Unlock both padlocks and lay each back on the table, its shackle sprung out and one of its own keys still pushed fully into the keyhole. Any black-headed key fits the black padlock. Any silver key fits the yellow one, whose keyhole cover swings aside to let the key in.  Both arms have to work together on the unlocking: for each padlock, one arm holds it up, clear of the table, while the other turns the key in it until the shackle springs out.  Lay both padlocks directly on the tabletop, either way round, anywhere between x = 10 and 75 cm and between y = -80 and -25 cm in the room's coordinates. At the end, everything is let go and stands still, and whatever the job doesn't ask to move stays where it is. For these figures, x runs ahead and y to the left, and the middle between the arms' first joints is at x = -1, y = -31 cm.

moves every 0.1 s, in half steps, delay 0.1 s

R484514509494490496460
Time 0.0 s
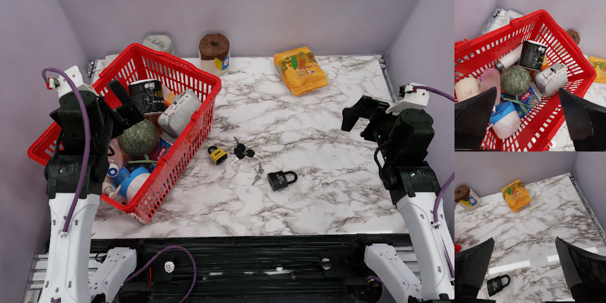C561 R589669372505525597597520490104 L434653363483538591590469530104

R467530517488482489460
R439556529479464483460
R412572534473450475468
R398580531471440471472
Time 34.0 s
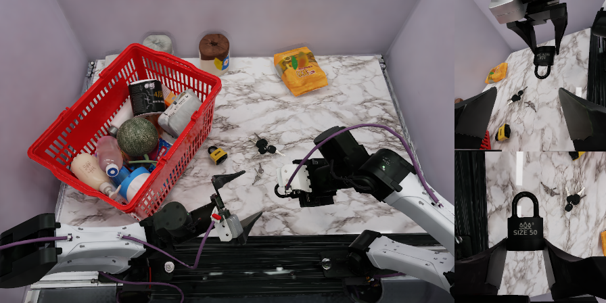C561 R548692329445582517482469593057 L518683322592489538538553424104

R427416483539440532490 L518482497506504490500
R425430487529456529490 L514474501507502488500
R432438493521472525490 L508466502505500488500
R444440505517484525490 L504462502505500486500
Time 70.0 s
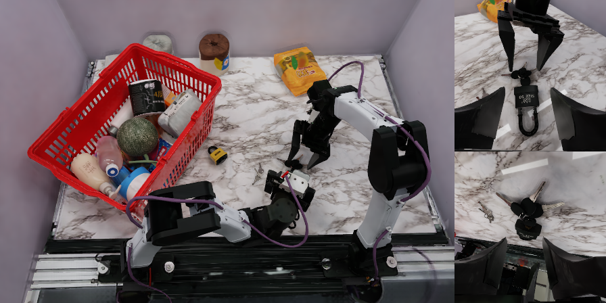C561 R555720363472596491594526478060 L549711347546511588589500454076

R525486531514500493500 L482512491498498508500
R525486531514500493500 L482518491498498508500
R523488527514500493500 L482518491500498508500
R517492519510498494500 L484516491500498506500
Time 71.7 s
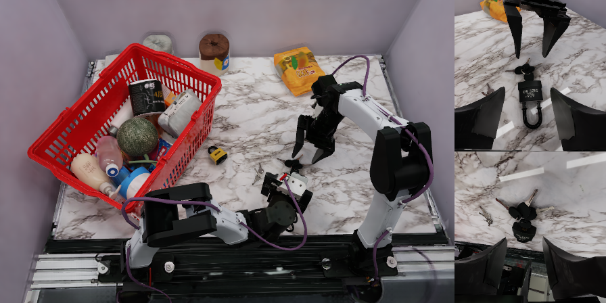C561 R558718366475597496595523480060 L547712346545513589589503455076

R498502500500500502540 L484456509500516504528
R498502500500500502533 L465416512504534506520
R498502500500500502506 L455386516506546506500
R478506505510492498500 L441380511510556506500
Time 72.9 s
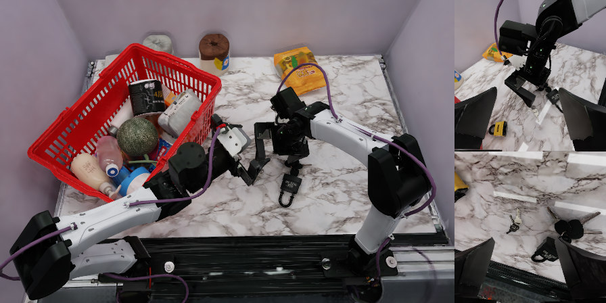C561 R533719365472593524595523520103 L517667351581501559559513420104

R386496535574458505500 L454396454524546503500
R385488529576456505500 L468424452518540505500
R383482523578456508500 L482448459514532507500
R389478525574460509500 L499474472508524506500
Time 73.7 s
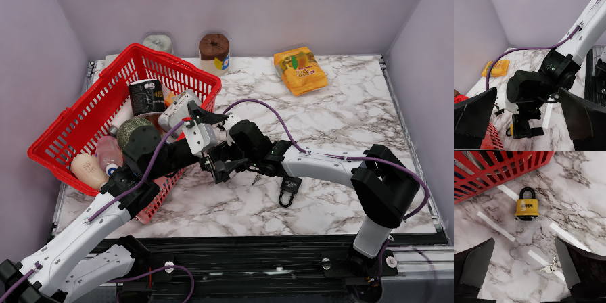C561 R499718364448567553574504568103 L507652343592497539539523411104

R484520535514504499500 L506476506506504498500
R489504528514504503500 L506478506506502498500
R489494526512504505500 L506490504
R489494524512504505500 L504494502
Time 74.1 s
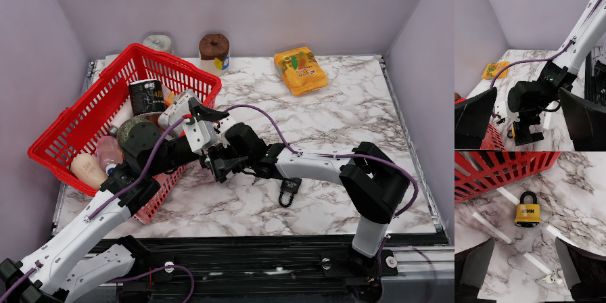C561 R499721366449567554573501568103 L508650344592497538538524411104

R491498522510504502500 L502496502
R491498520508504502500 L500494500
R493502514506502502500 L500494500
R496500508 L500494500
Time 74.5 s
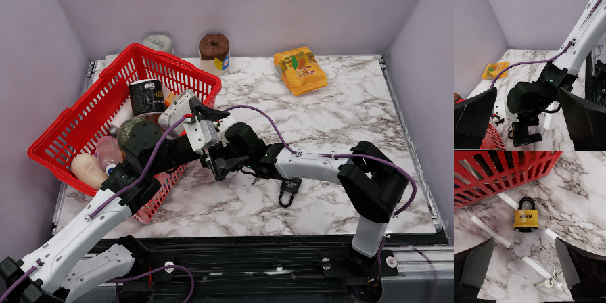C561 R498721368449565557574499567103 L508650344593497538537525410104

R496496504 L500494500
L500496500
hold
hold
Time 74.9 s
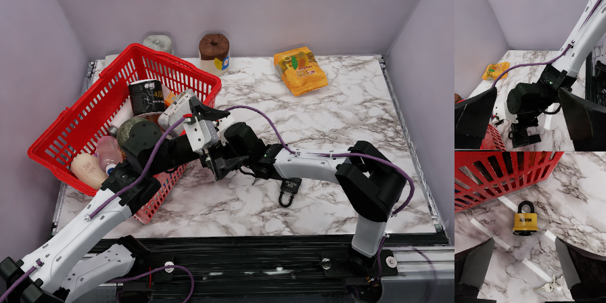C561 R497721369449563558575499567103 L508650344593496538537525411104

hold
hold
hold
R496510504498502498495
R490518510498502500495
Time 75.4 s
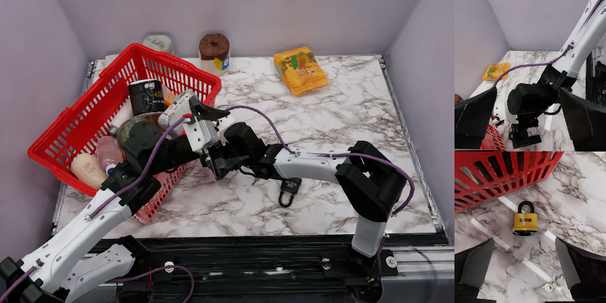C561 R497721369449563558575499567103 L508649344593496538537525411104

R483526515498504500495
R481532517498506500500
R487520515
R487514513
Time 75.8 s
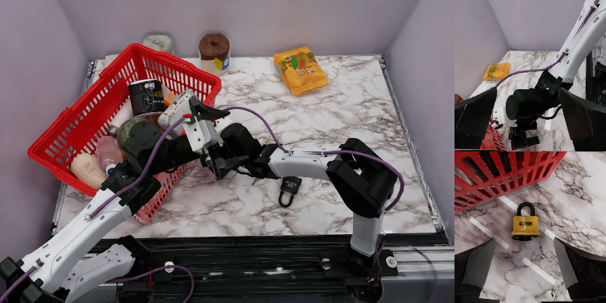C561 R496726371451565558575498566098 L508649344593496538537525411104

R489510512502504504500
R487510513502504504500
R489516512
R492512510
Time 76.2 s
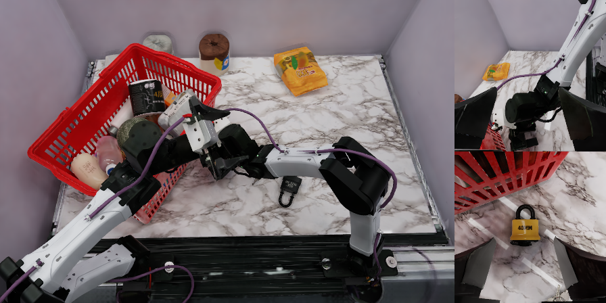C561 R495728372451565558575498566098 L508649344593496538537525411104

R494512508
R494510506
R496512506
R498512504
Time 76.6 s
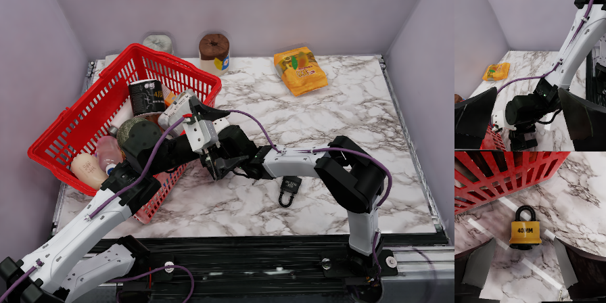C561 R494729373451564559575498566098 L508649344593496538537525411104

R500510502
R502508500
R502508500
R502508500
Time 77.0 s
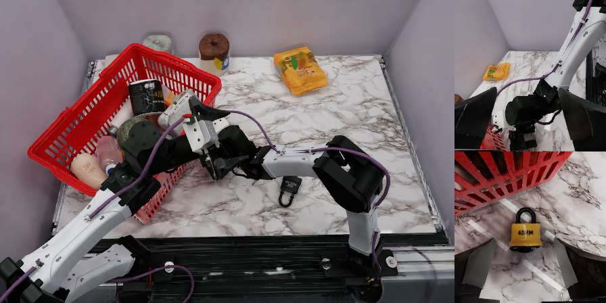C561 R493729373450564559575498566098 L508649344593496538537525411104

R504508498
R504508498
R504506498
R504506498
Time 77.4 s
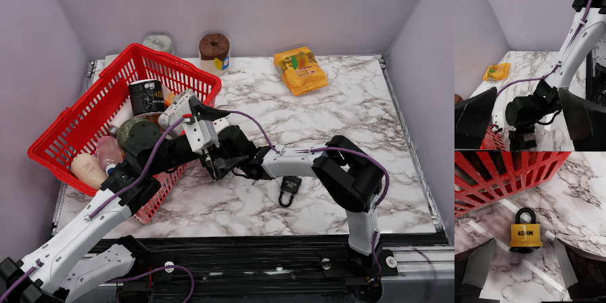C561 R493730373450563559576499565098 L508649344593496538537525411104

R504506498
R504506498
R504506498
R504506498
R504504498
R502504498
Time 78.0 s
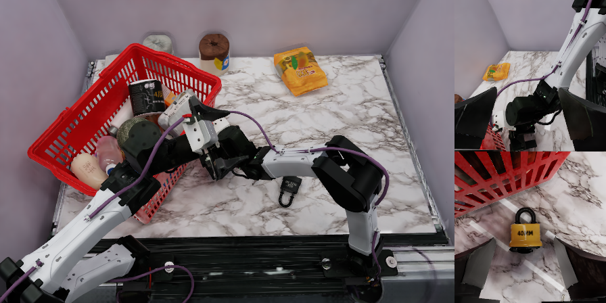C561 R493730373451564559576499565098 L508649344593496538537525411104

hold
hold
hold
R500498500500500500460
R500498500500500500460
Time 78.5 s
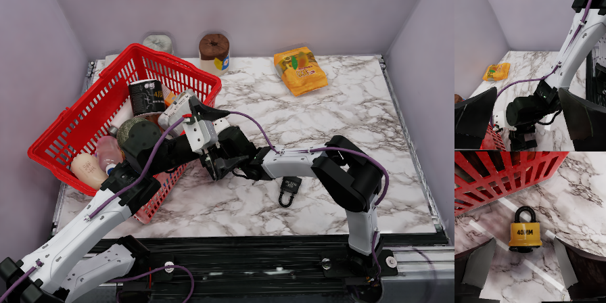C561 R494731373451564559576499565093 L508649344593496538537525411104

R500498500500500500460
R500498500500500500460
R500498500500500500460
R500500500500500500460
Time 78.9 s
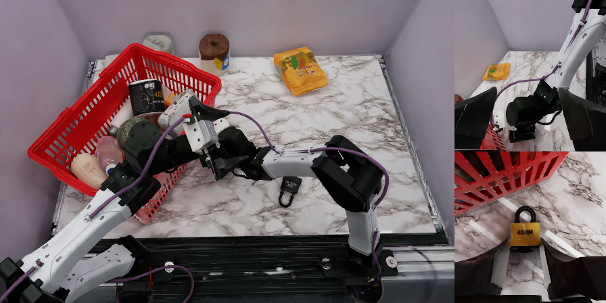C561 R494731373451564559576499565049 L508649344593496538537525411104

R500500500500500500460
R500500500500500500460
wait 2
R502474500
R502448498500498500490
R517414483500480496490 L492522490494504504500
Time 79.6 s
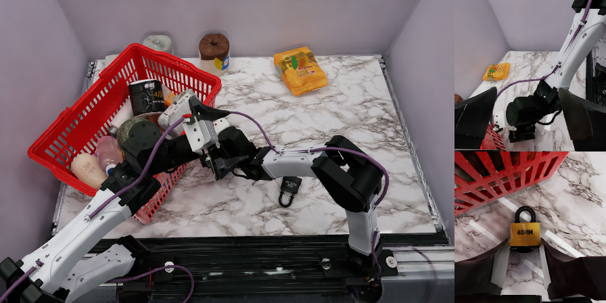C561 R494731373451564559576499565049 L508649344593496538537525411104

R534378465500464494490 L485542477490508508500
R546354448502446494490 L474576455481512515500
R547340438508432500490 L467604438473518521500
R550354420510424504490 L471612431469520521500
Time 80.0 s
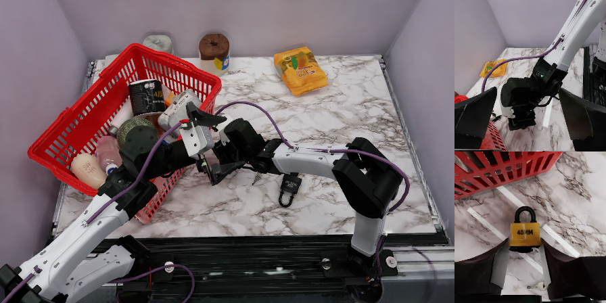C561 R500720369448569551568497573049 L505654341593499536535523409104

R552384404508418502490 L477614433469520521500
R555408394506414502490 L500590452473518517500
R553412390508412504490 L515566471479514513500
R551406392508412510490 L519540487486508507500
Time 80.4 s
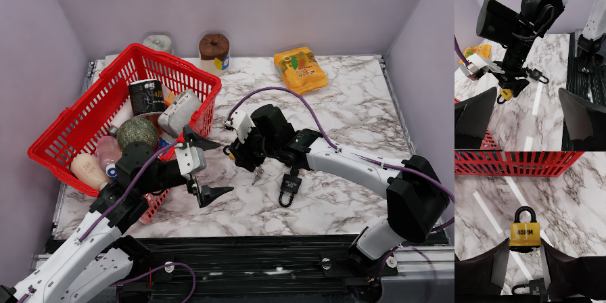C561 R510704359435567534542495591049 L501666333595509530528516405104

R549398390509412514490 L516530491490506506500
R543390392509412522490 L508520494494504504500
R539378396509414528490 L504512496
R518366403508422536490 L504510498
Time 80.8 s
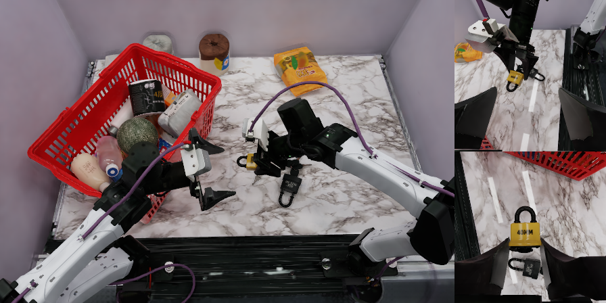C561 R522693347425565508506495600049 L503669331596512527525514404104

R504362404510428543490 L504512498
R482390413506444536490 L504510498
R467416424503458530490 L504510498
R470438445501472522490 L502506498
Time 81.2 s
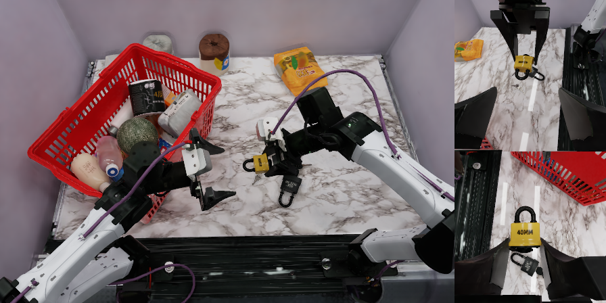C561 R523681340418557493485492599049 L503671332596513526525513404104

R476448457501480520490
R481448467501484518490
R485448471503486518490
R485450473503486518490
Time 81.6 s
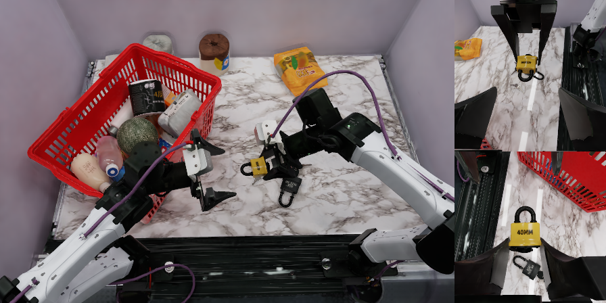C561 R521681338418556490482492598049 L503671332596513526524512404104

R485448473503486518490
R487452475503486518490
R489460479501488514490
R495476484500492510490
R496494490498496504490
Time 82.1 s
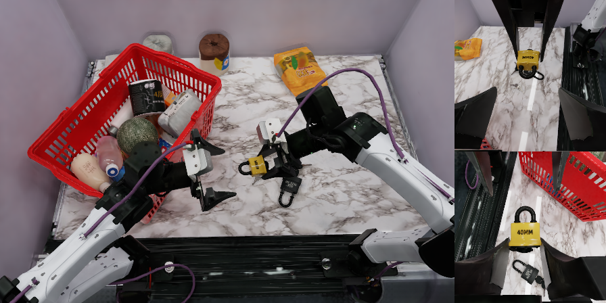C561 R520674335414550487478488597049 L503671331596513526524512404104

R500506496
R500510500
R502510502
R502510502
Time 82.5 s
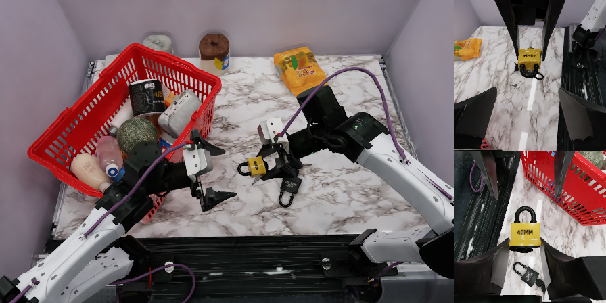C561 R519673335414549486477488597049 L503671331596513526524512404104

R502510502
R502510502
R502510502
R502510502
R502510502
R500506502
R500504502
hold
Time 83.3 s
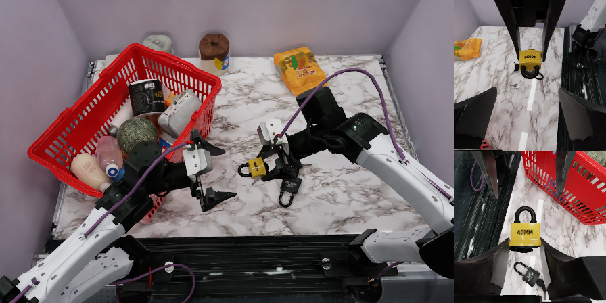C561 R520674334414549485477489597049 L504671331596513526524512404104

hold
R500500504
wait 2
L510500500500500496500
L520502503500502492500
L528506505500504490500
L534506508501504488500
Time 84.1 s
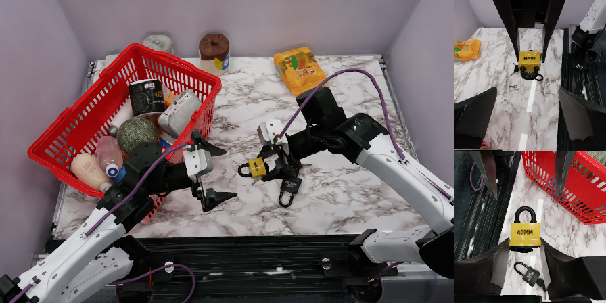C561 R520675334414549486478489597049 L505672331596511524523511403104

L540498510500502490500
L544490510502500492500
L543484512504498492500
L537484516504496494500
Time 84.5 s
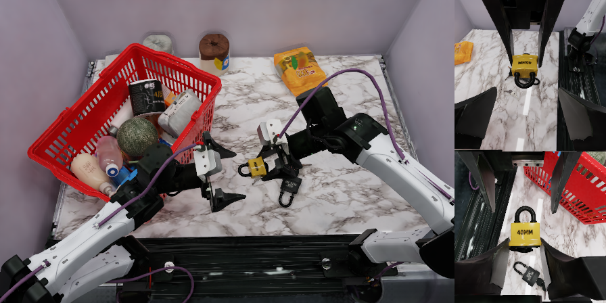C561 R520675335414549486478489597049 L511675331597510521520509402104

L531478517506494494500
L521474515506494494500
L519466513508494492500
L519464515508494492500
